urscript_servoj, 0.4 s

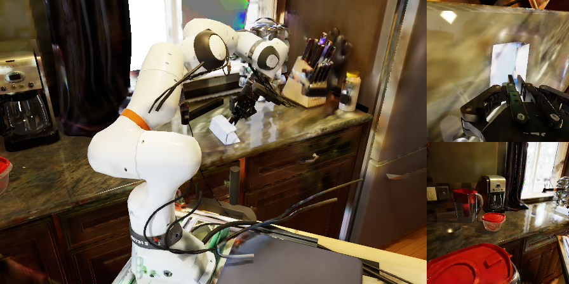R joints -79 54 -34 -66 44 80 -66, 637 -14 64, -39 41 -83, -55 62 56, 9. Camera -615 -390 708, 82 30 -49, 34 -94 0
servoj([-1.3833, 0.9357, -0.5920, -1.1461, 0.7601, 1.3945, -1.1546])
rq_move(229)

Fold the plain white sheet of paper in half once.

servoj([-1.4752, 1.0754, -0.5543, -0.9338, 0.7800, 1.3351, -1.1486])
rq_move(111)
